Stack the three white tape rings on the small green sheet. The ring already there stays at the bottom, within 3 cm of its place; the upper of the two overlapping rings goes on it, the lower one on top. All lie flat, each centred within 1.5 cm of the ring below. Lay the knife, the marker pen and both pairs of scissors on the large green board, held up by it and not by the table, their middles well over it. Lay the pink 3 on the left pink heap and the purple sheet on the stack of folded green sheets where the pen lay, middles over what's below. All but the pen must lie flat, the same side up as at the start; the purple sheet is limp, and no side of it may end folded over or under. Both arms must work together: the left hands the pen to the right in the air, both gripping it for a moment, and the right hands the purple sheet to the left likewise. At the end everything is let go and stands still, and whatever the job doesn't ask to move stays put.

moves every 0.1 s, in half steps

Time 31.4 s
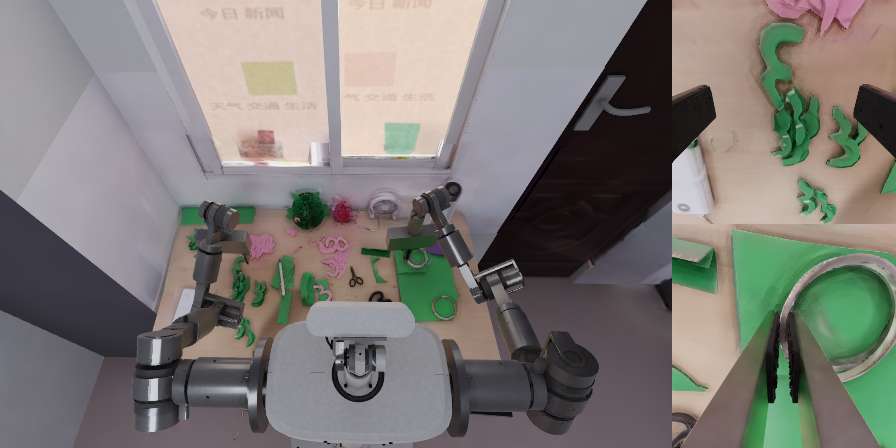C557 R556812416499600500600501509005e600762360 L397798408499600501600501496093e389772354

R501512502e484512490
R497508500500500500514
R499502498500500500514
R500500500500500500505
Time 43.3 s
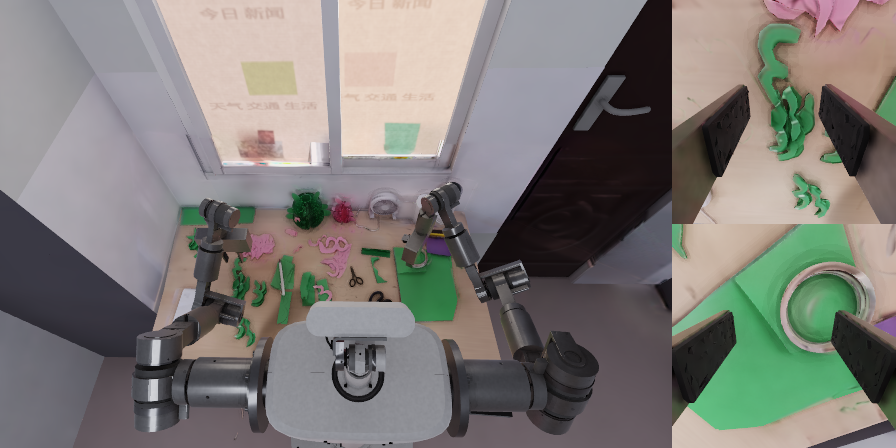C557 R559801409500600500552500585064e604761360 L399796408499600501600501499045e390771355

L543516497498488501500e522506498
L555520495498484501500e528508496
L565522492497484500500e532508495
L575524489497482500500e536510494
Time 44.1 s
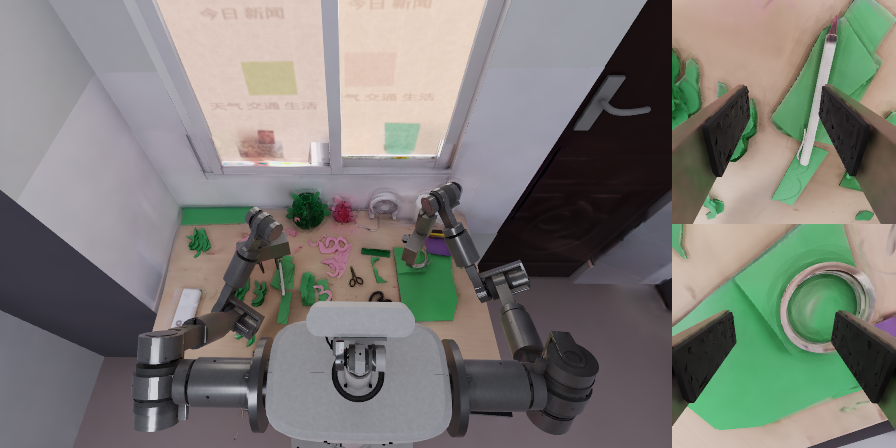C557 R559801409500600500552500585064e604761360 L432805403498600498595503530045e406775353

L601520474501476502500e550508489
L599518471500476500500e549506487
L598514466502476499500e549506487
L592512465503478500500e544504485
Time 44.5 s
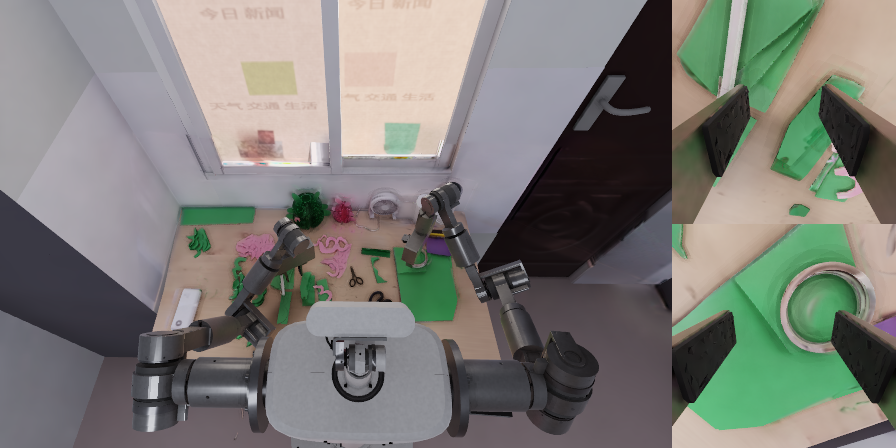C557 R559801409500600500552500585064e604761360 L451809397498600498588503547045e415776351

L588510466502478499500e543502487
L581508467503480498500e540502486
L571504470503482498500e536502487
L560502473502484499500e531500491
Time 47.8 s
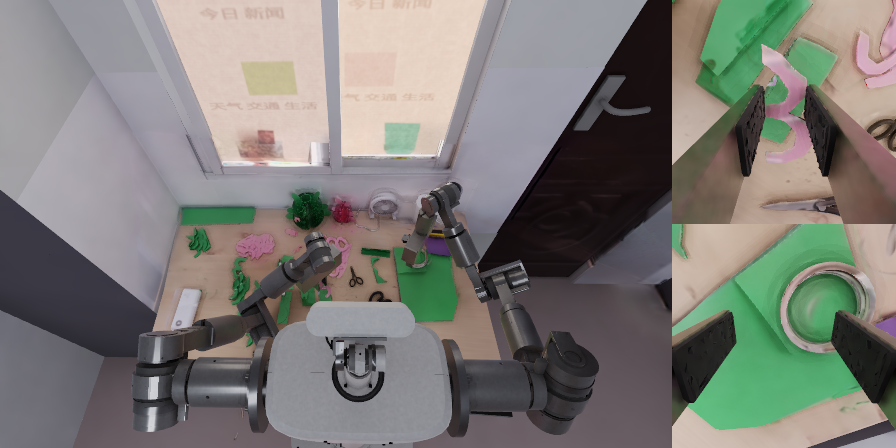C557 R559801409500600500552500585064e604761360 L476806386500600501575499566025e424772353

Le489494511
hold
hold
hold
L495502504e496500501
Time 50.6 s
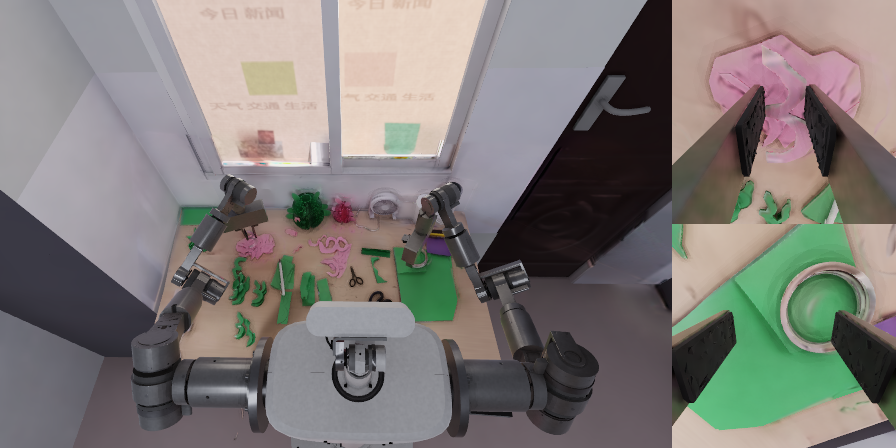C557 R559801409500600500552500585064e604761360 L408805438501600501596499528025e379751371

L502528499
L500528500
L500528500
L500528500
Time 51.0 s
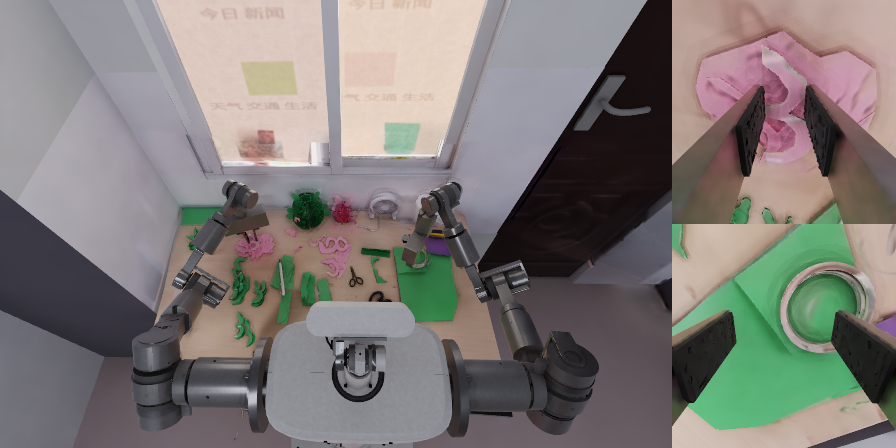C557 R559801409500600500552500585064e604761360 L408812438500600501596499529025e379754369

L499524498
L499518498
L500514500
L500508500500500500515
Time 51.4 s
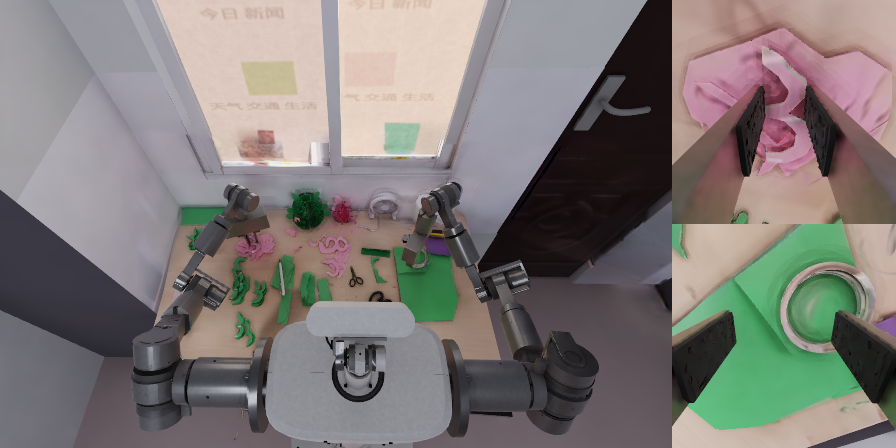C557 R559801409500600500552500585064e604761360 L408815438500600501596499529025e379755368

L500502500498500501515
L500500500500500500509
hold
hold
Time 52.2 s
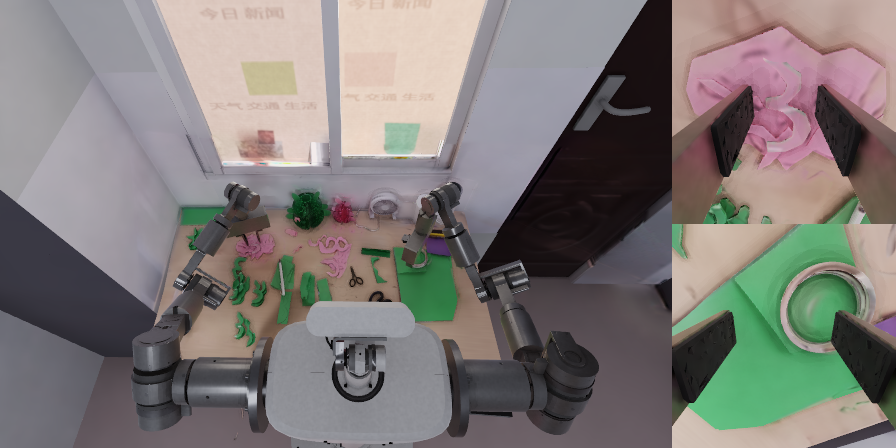C557 R559801409500600500552500585064e604761360 L408813438500600501596500528040e380754369

L501476502
L500476500500500500491
L500474500500500500491
L500472500
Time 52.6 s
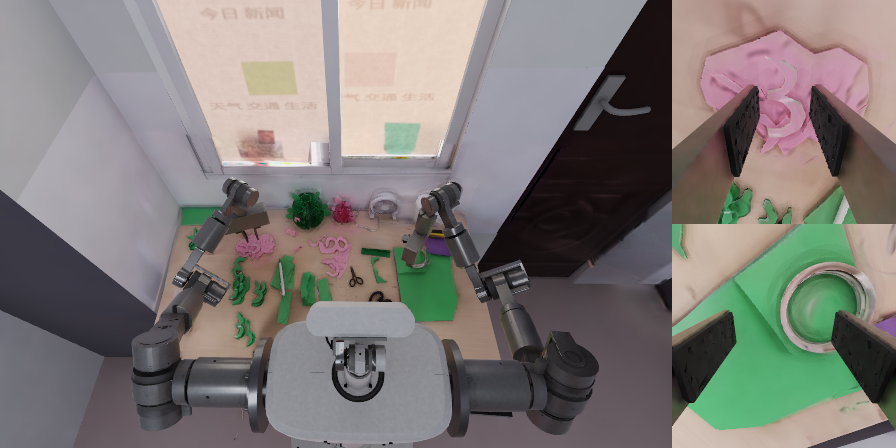C557 R559801409500600500552500585064e604761360 L408808438500600501596500528032e380752370

L500472500
L500484500
L498496501
hold
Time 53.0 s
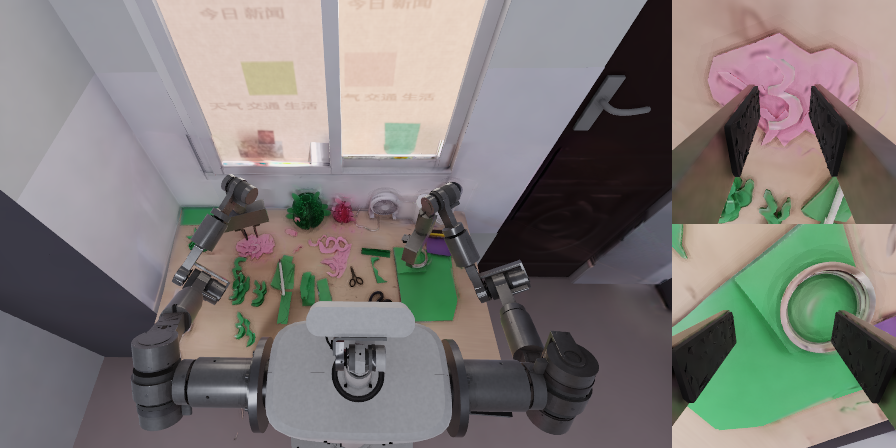C557 R559801409500600500552500585064e604761360 L409805438500600501596500528032e380751371

hold
L505500496501500502500e502502499
L513504487503502508500e499512493
L525508473507504512500e499522486
L539512456513506513500e499534476
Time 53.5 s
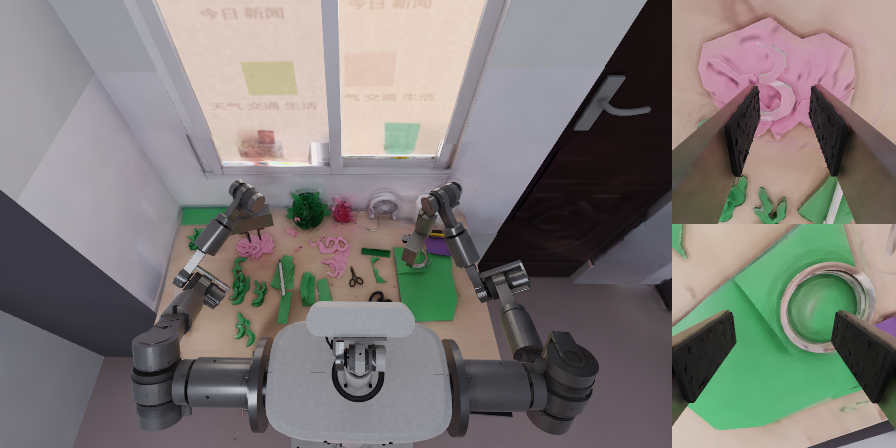C557 R559801409500600500552500585064e604761360 L413805434495600506596504526032e380754369

L553514441516508513500e498542468
L565518424516508510500e500544467
L575516411517510505500e500546464
L575514398514510499500e500546462
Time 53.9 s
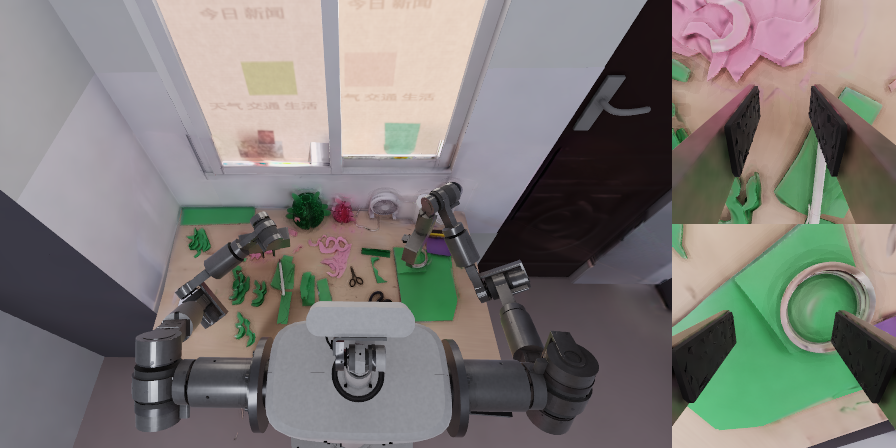C557 R559801409500600500552500585064e604761360 L428808417490598519597506522032e380763362

L571510396511510494500e500540462
L558506406508510491500e500534467
L543502423505506491500e499526473
L526500452502502496500e502514486
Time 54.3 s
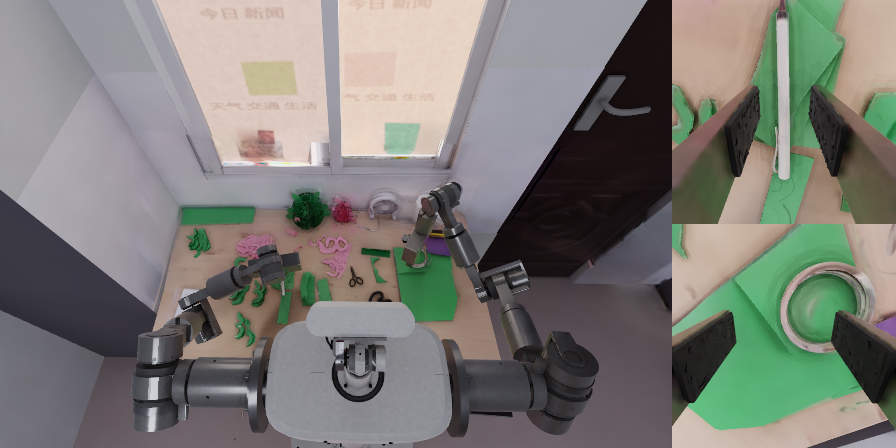C557 R559801409500600500552500585064e604761360 L439809399496597524599500517032e380770356

L509502483e501506494
hold
hold
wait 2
L499512498
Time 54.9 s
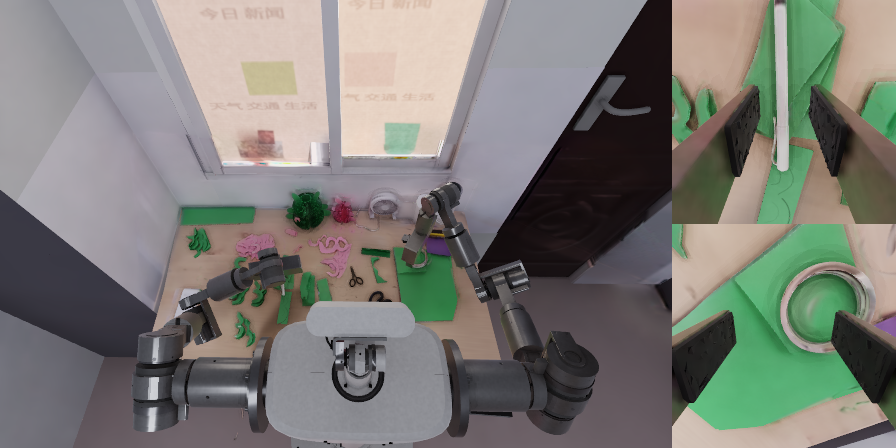C557 R559801409500600500552500585064e604761360 L439810398496597524599500517032e380771355

L497524500
L497524500e514532466
L497522500e523538461
L500522500
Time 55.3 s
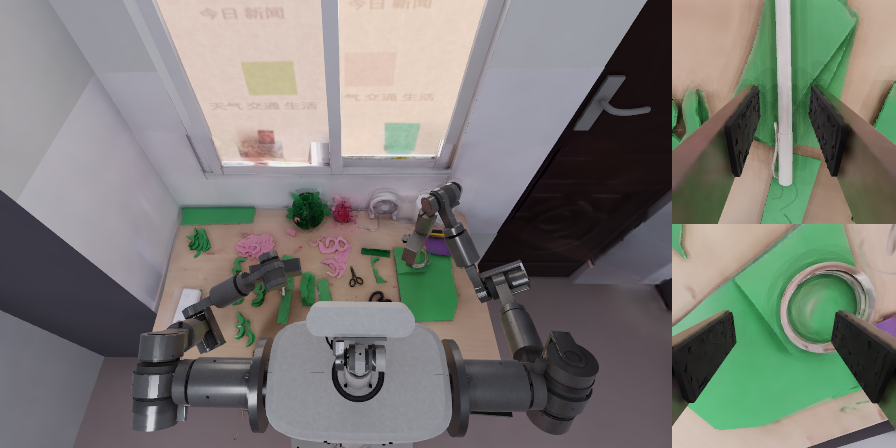C557 R559801409500600500552500585064e604761360 L439815397496597524599500516032e382775350

L502516499
L502506499499498498468e510514484
L500500500500498500468e511512489
L500500500500500500488
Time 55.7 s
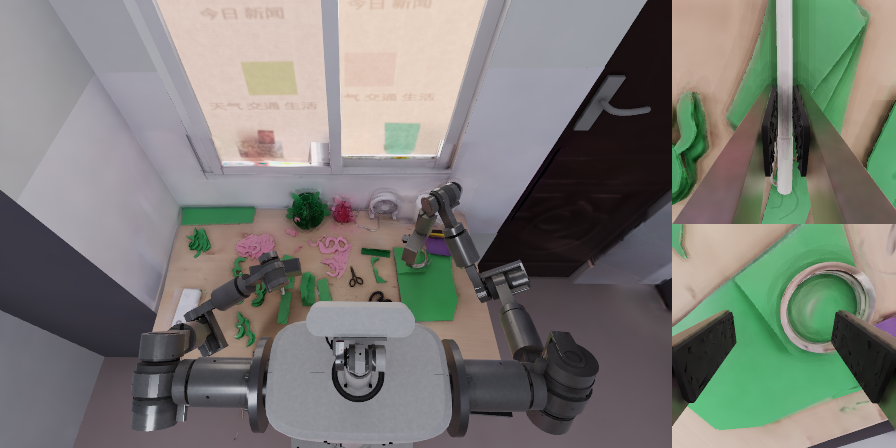C557 R559801409500600500552500585064e604761360 L438816398496597525598500518009e383777348

L500500500500500500491
L500500500500500500491
L500500500500500500491
L500488500
L500476500
L500472500e524506499
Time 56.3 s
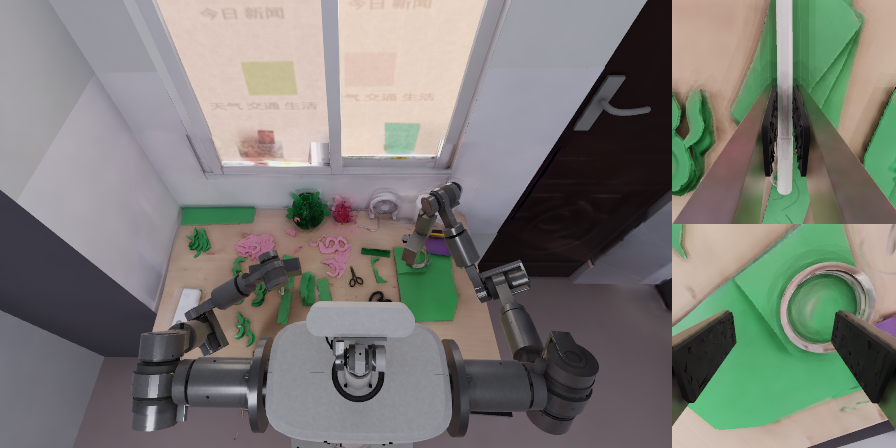C557 R559801409500600500552500585064e604761360 L438814398495597524599500517009e384777348

L500472500e529508495
L502474499
L501472502
L501476502
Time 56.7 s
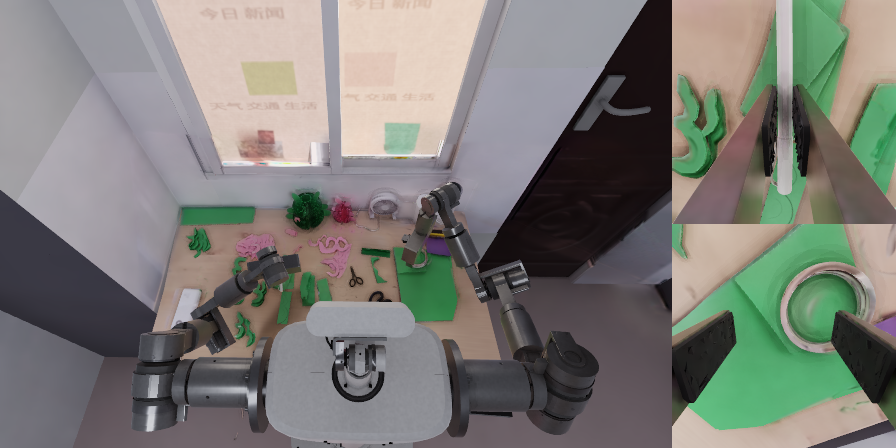C557 R559801409500600500552500585064e604761360 L438808398495597524598500517009e388777349

L500488500e515504496
Le511508491
hold
hold
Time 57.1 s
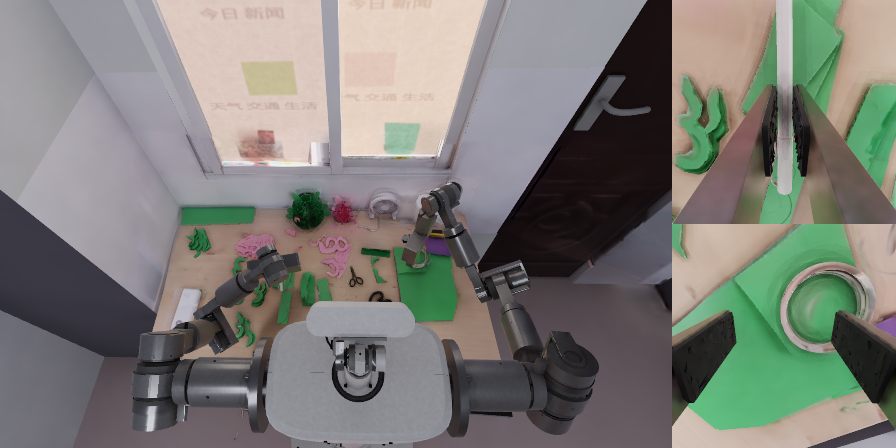C557 R559801409500600500552500585064e604761360 L438806398496597524598500517009e390777349

hold
L503500500500502500491e502500499
L510498503500508500491e505498503
L519498505498516501491e511496507
L530498509496524501491e516492513
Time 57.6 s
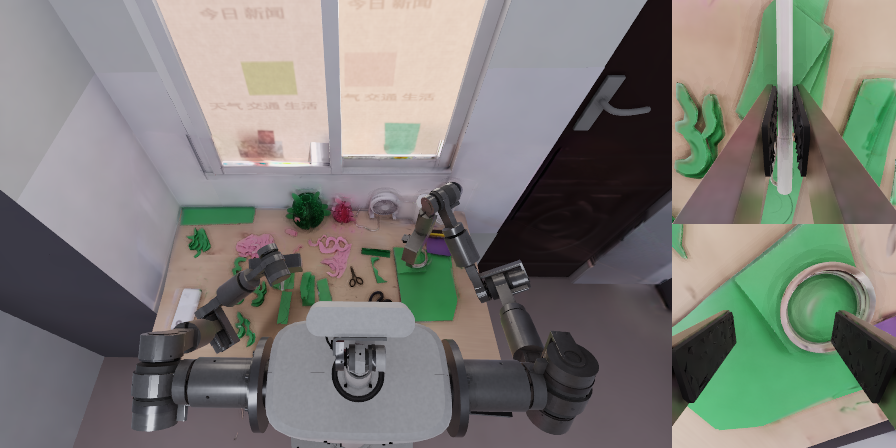C557 R559801409500600500552500585064e604761360 L441806398497597524600501509009e392777350

L539496510496530501491e521490517
L547492511496534501491e526488520
L553490512496540501491e530484522
L558488513496544501491e531482524
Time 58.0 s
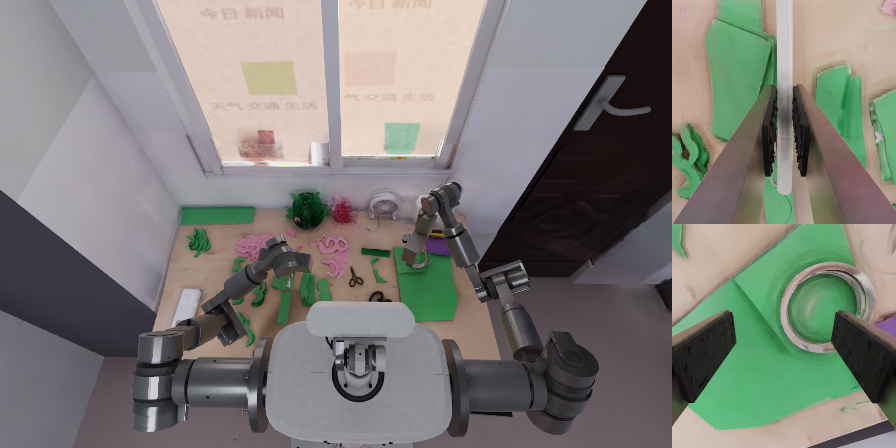C557 R559801409500600500552500585064e604761360 L451805401502598520598502480009e397774355

L565488512496548501491e535478526
L569486510497552500491e537476527
L570482508497554500491e538474526
L572480507497556500491e542472528
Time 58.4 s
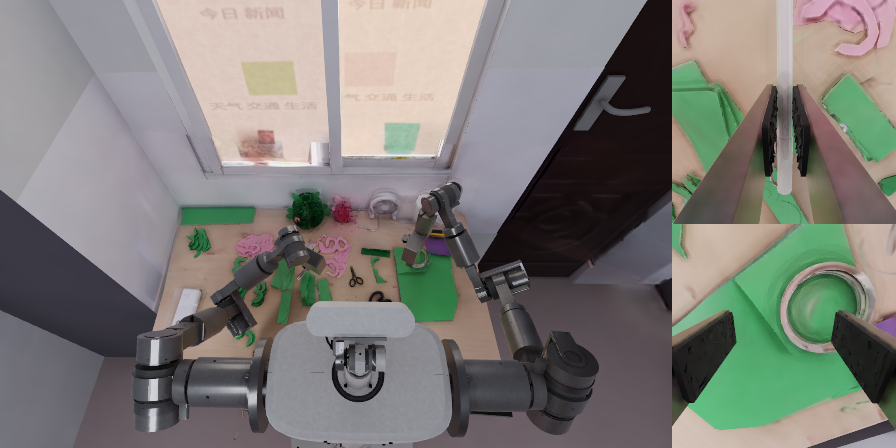C557 R559801409500600500552500585064e604761360 L466802403509598515582502443009e405768360

L576476506498556497491e542470528
L575474505498556497491e541468526
L572474502500556497491e540466525
L570474498500554497491e539468523
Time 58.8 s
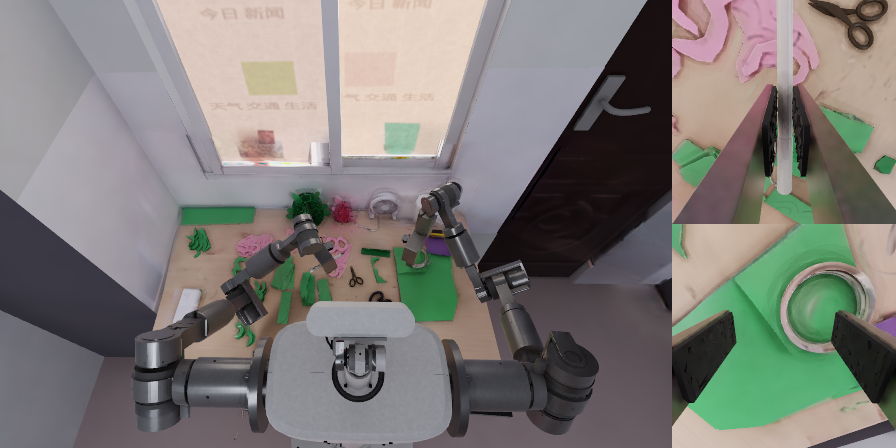C557 R559801409500600500552500585064e604761360 L481796403515598509550500413009e414762366

L566472496499550496491e539468520
L565472495501548494491e536468517
L561474493501546494491e532470515
L553474494501540494491e530472515
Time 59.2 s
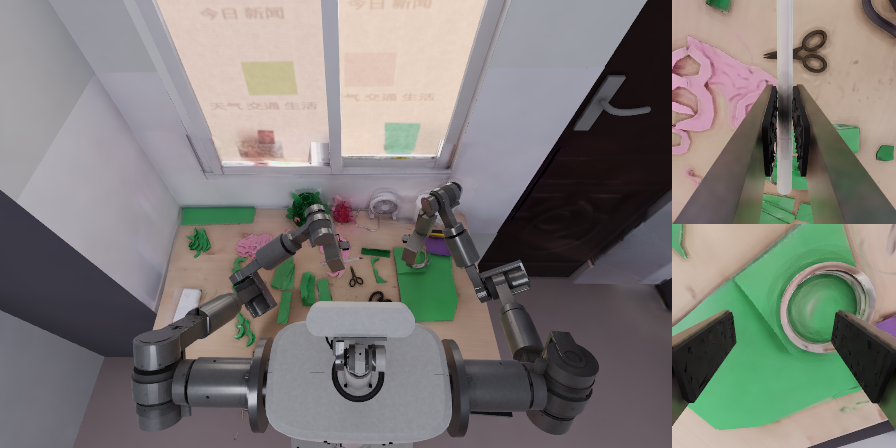C557 R559801409500600500552500585064e604761360 L495791402521598502516499401009e421755369

L546478494502536496491e526476510
L538480493502530496491e522480508
L531484494502524496491e516484508
L522488495502518496491e511488504
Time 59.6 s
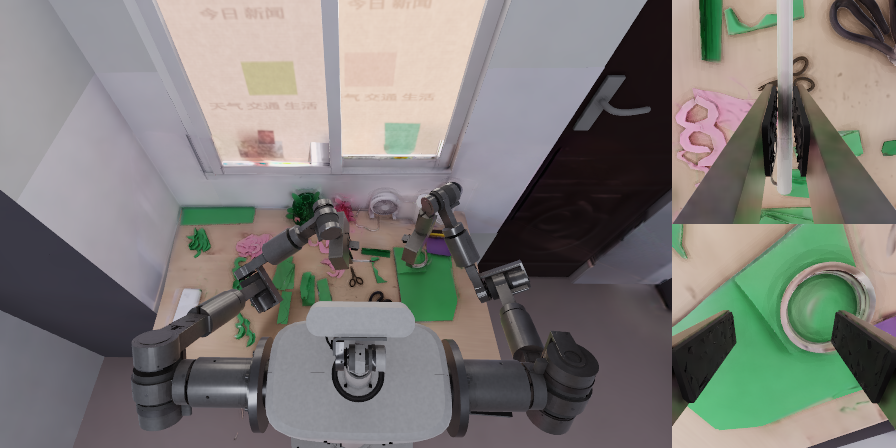C557 R559801409500600500552500585064e604761360 L502788401523597499496500400009e425751371

L513492497500510497491e507492502
L506498498e504496502
hold
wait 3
R448482492505482516500e488506494
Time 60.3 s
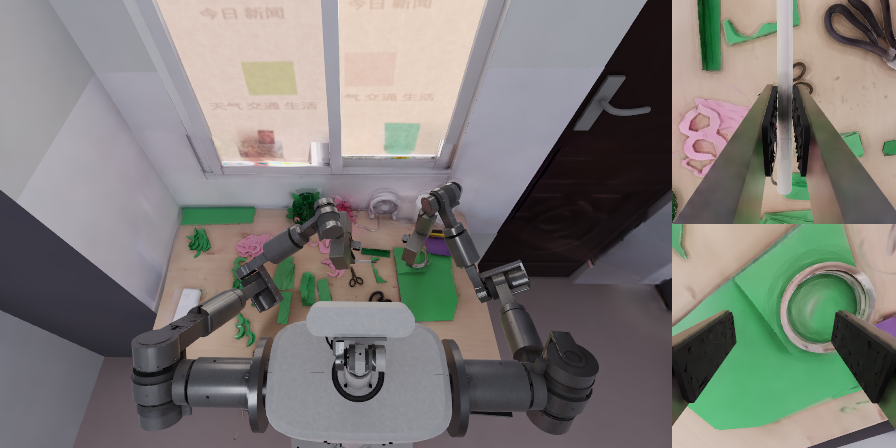C557 R557800408497600500550501587064e602761360 L503787401524597498491500400009e426750372

R342432467514446550500e460516485
R282382437522424574500e441520480
R332392439521440560500e452518481
R431450470510476525500e478506492
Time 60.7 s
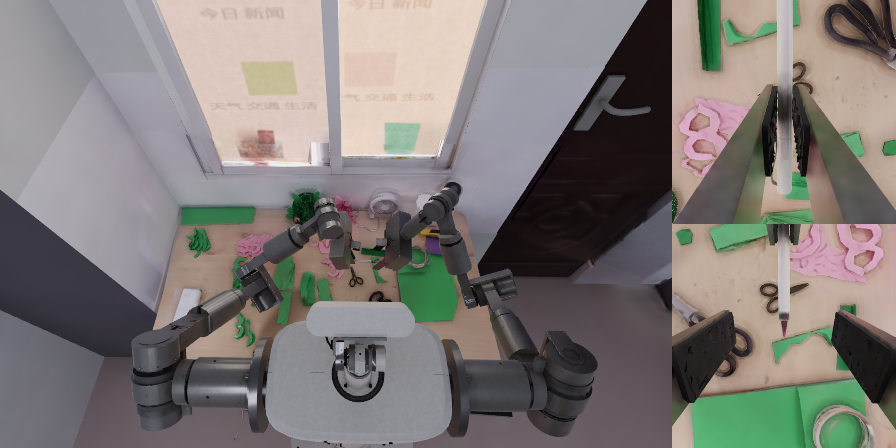C557 R523780398457590504508500600064e594764357 L503787401524597498491500400009e426750372

R489492493501496504500
hold
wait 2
R484514502e489506493
R455544505e470518481
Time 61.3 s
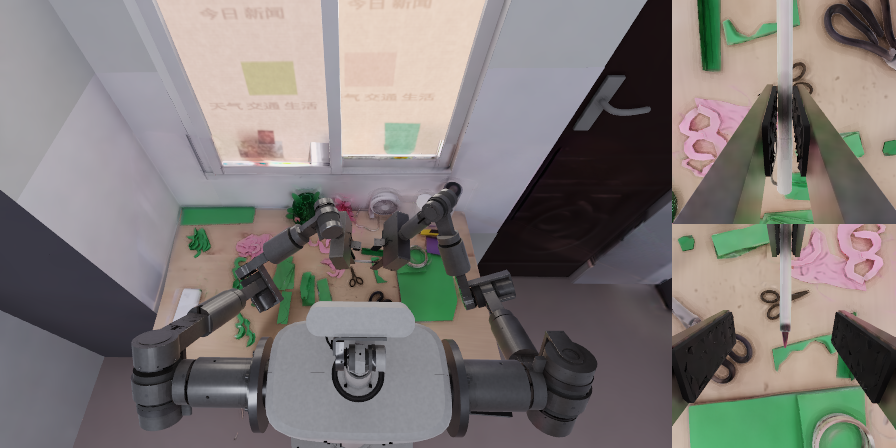C557 R522781398456590504508500600064e593765356 L503787401524597498491500400009e426750372

R451550503e466520476
R474524500e483510488
R494504499
hold
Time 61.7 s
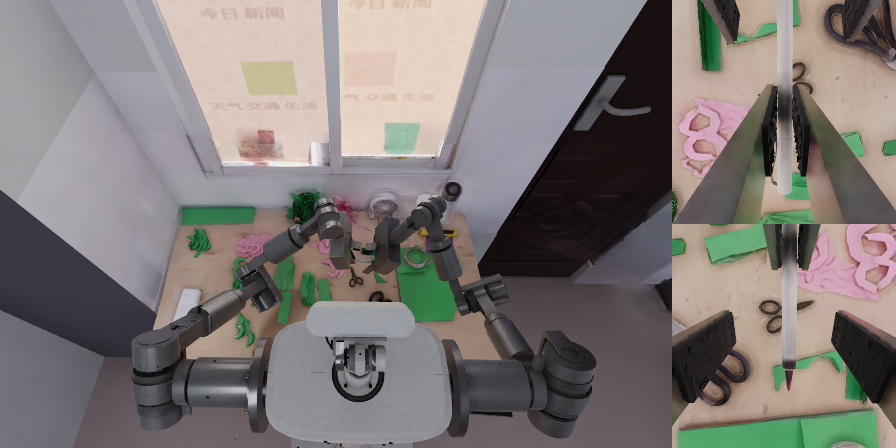C557 R515788398456590503508500600064e589768353 L503787401524597498491500400009e426750372

hold
hold
R500500500500500500460
R500500500500500500460
R500500500500500500460
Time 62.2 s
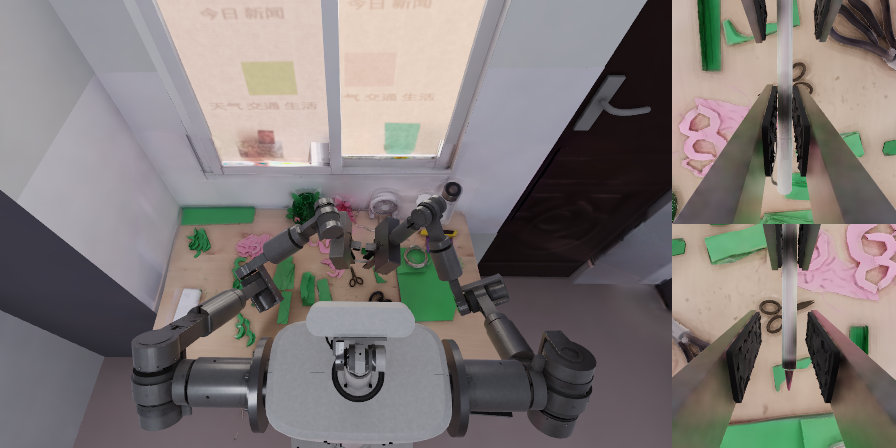C557 R515788398456590503508500600020e589768353 L503787400524597498491500400009e426750372

R500500500500500500472
R500500500500500500491
R499500498500498500493
R499500498500498500493
R500500500500500500493
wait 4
L500500500500500500515
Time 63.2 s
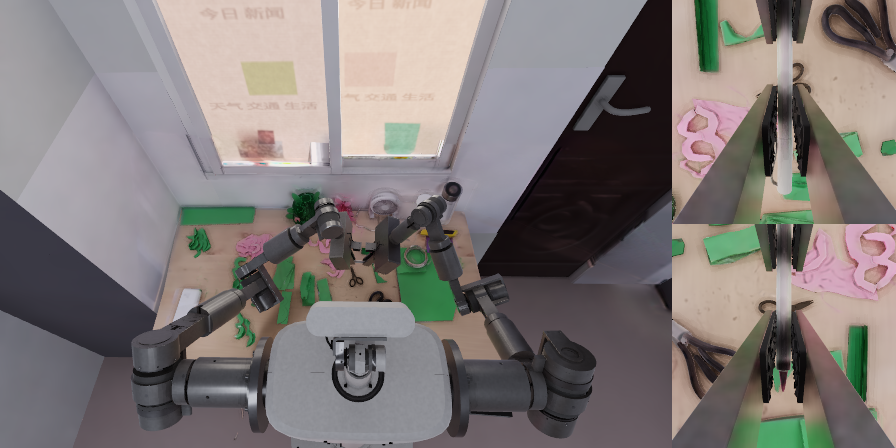C557 R515788398456590503508500600009e589768353 L503787400524597498491500400013e426750372

L500500500500500500515
L500500500500500500506
hold
hold
hold
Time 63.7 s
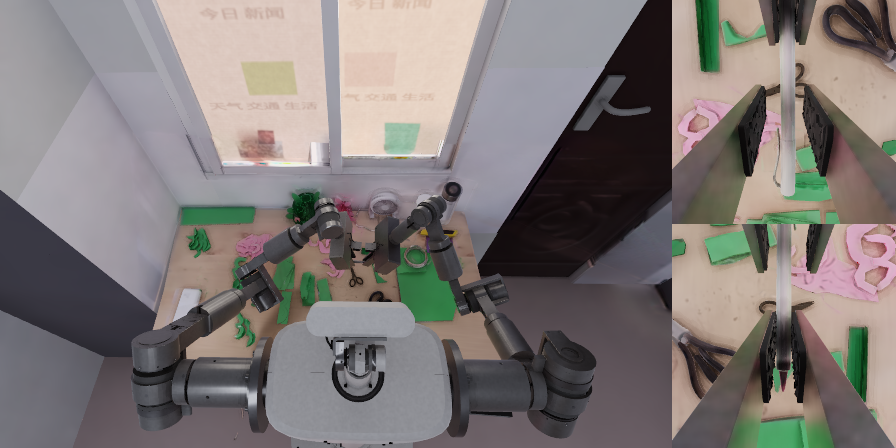C557 R515788398456590503508500600009e589768353 L503787400524597498491500400023e426750372

L496490501500500500540
L493478501500500500540
L493472501500500500537
L491472502500500500516e483472521
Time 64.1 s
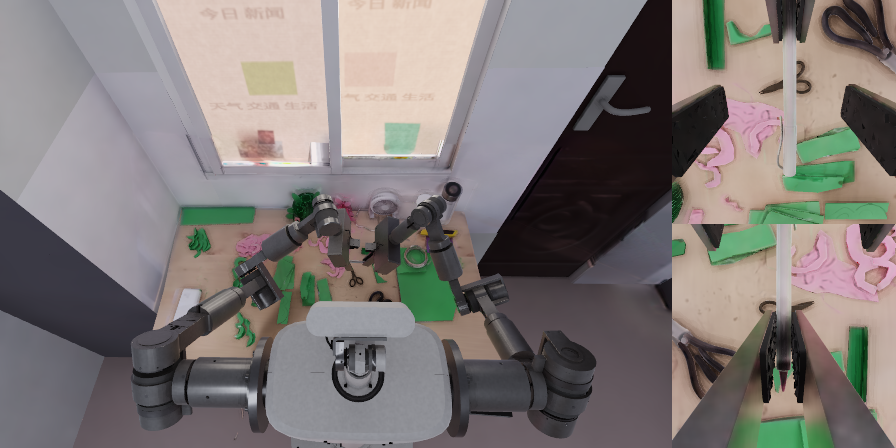C557 R515788398456590503508500600009e589768353 L503782400525597498491500400078e426748373

L491474502e480470523
L491478502
L497488500
hold
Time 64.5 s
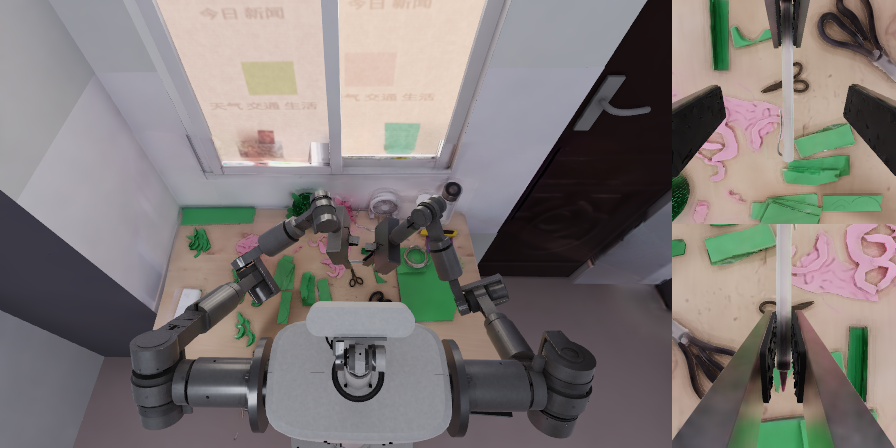C557 R515788398456590503508500600009e589768353 L502779400525597498491500400080e424744376

hold
hold
R510504500500498500493e506504498
R534518498500492500493e525510493
R568532495499486498493e546518487
